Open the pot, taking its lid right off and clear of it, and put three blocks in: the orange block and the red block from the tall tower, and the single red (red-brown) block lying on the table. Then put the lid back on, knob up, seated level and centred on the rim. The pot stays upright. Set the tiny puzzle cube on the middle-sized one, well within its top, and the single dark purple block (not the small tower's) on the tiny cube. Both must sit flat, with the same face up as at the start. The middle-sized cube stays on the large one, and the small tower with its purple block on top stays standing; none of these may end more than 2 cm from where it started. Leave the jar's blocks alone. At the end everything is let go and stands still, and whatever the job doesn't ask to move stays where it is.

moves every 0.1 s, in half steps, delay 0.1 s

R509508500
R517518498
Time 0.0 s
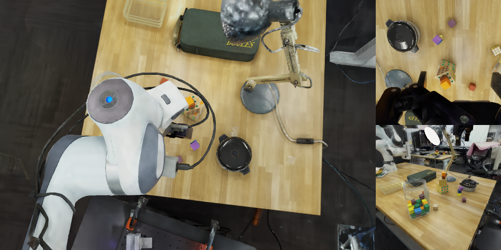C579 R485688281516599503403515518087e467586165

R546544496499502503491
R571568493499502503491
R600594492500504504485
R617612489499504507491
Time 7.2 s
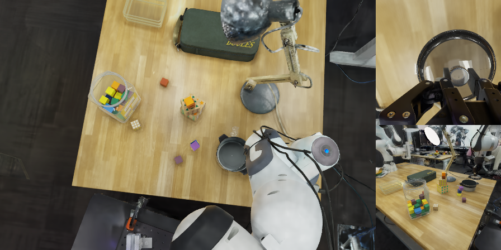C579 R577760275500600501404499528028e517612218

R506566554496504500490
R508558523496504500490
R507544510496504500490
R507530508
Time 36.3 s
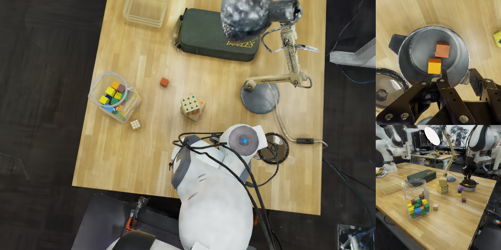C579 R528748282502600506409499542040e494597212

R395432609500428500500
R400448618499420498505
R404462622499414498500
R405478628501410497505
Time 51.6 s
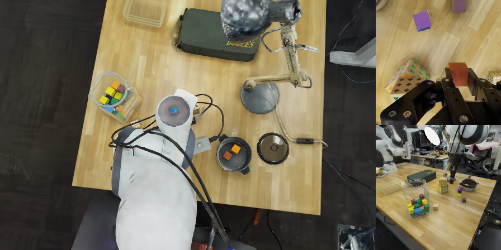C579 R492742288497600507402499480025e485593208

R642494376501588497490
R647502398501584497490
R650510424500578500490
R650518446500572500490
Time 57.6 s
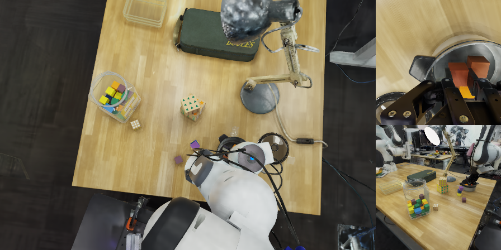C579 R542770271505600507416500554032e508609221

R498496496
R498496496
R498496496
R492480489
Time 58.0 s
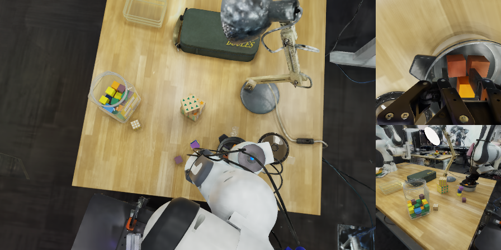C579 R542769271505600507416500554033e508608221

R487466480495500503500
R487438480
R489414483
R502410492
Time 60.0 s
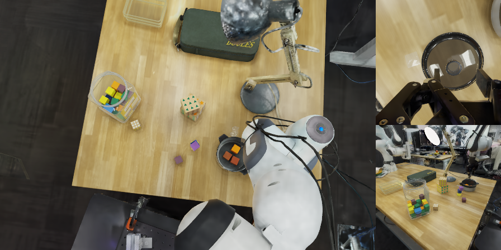C579 R577759280501600499413501550053e518614219

R508522514
R505520513
R505516509
R503510505
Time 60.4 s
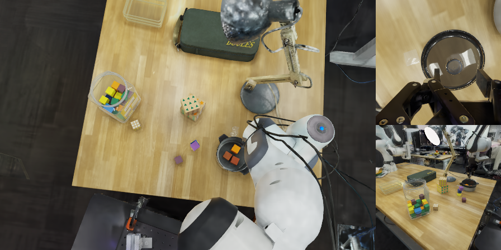C579 R578762281500600499412500548053e520615219

R500504504
hold
R496496502
R497496499
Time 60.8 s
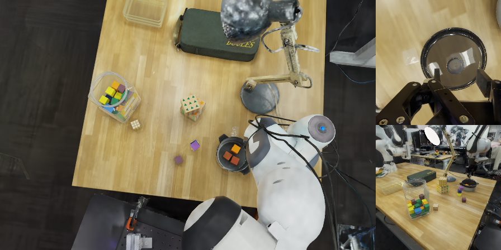C579 R578763282499600499412500548053e521617220

R497496499
R497496499
R497496499
R497496499
R499496498
R499496498
R499506498
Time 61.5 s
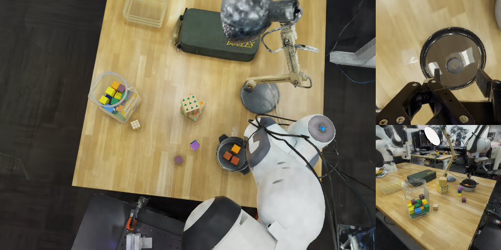C579 R578763282499600500412499548053e521617220

R498518496
R498534496
R498548496
R500554500
R503554501
R506544503
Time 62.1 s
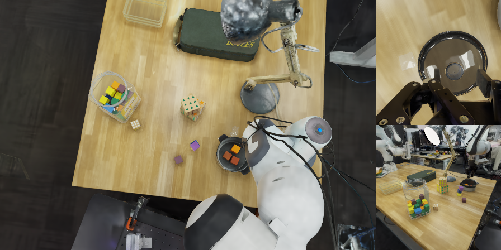C579 R577768281498600499412499548053e522619221

R510534506
R511524508
R511518508
R511514508
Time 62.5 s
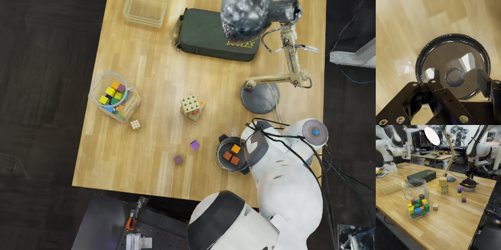C579 R576770281498600499412499548053e523621222

R511514508
R510514506
R509514504
R506510503
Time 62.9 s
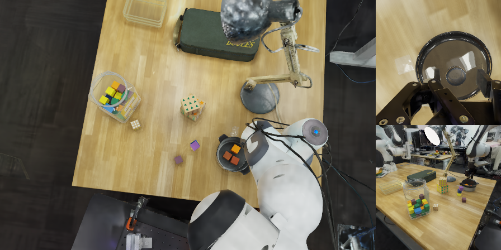C579 R577771281499600500412499548053e523622222

R505506502
hold
hold
hold
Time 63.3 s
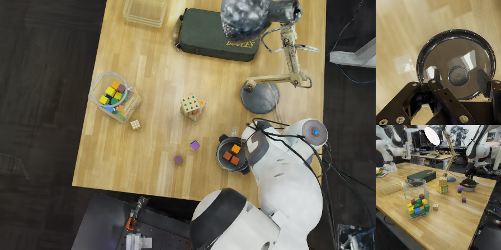C579 R578772282499600500412499548053e524623223

R497496499
R497498499
R496498497
R498498496
R498498496
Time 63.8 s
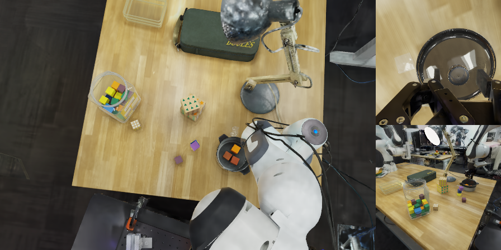C579 R578772282499600500412500548053e524623223

R498498496
R498498496
R498496496499500498460
R498496496499500498460
R496496497500500500460
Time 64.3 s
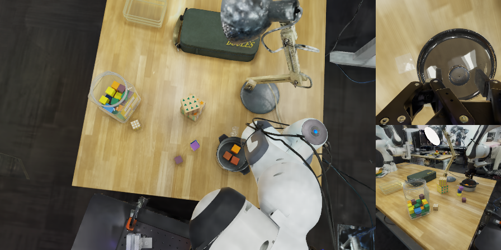C579 R578772282500600500412500548039e523623223

R497496499500502500461
R498496496500502500470
R498496496500502500471
R491480491498502501471
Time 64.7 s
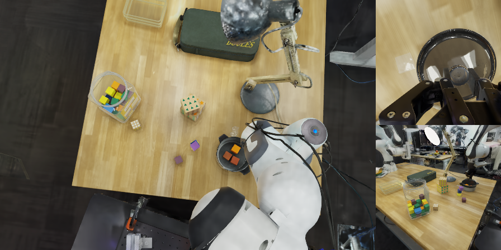C579 R578772282500600500412500548028e523622223

R484466483496502502471
R484432483
R485404485
R482370487
R477346487
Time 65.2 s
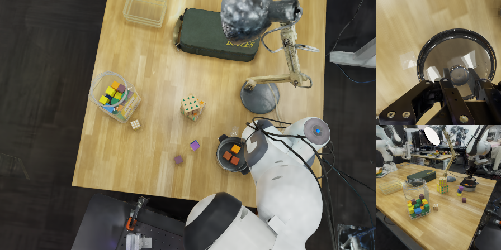C579 R578762281500600500412500548028e519616219

R457348484
R438360481
R401402476
R374440472
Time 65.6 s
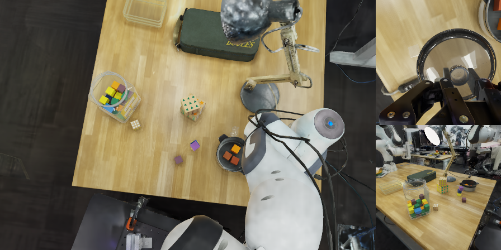C579 R573741281501600499412501548028e510604212

R352484470
R343510471
R357534475502500499490
R372548478
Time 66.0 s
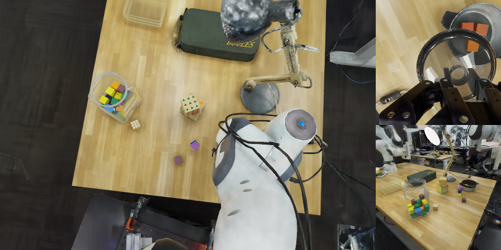C579 R551742277499600498412500548028e502598208

R414552483
R447550490
R481538499
R499532507
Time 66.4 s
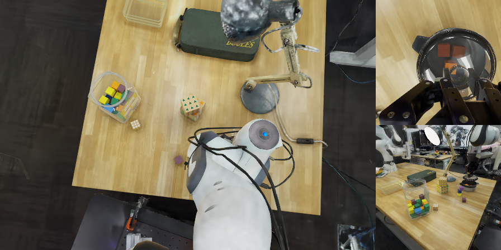C579 R538749274499600498412500548028e499597209

R506522511
R507516512
R508510511
R509506513
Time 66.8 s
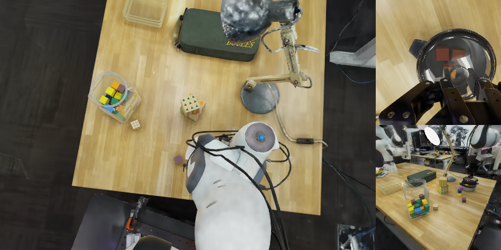C579 R538751274499600499412500548028e500598210

R509506513
R509506513
R508506511
R508506511
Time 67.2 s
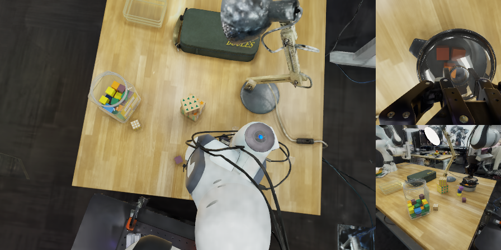C579 R538751274500600499412500548028e500598211

R507504510
R506502506
hold
hold
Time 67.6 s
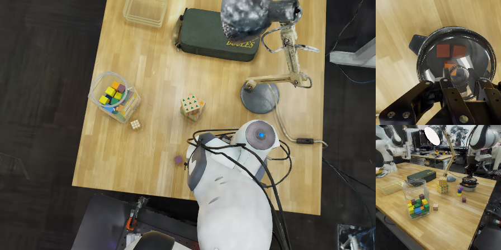C579 R539752276500600499412500548028e501599212

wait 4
R496498497
R496498497
R496498497
R496498497
R496508497
R496518497
R496526497
R497532499
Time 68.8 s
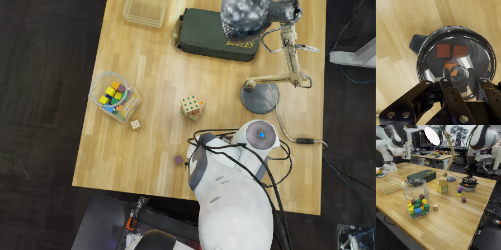C579 R539753275500600498412500548028e501599212

R501530502
R502526504
R504522507
R506518506
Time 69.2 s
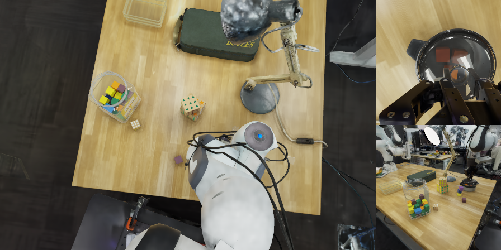C579 R538756274499600498412500548028e502601214

R507514508
R507510508
R507508508
R507508508
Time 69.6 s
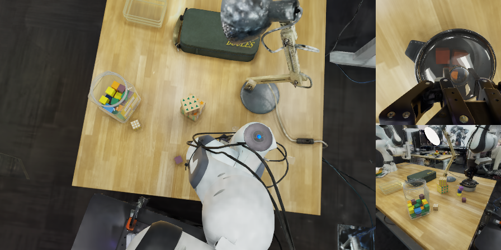C579 R538757274499600498412500548028e503601214

R507506508
R506506506
R505506504
R504504503
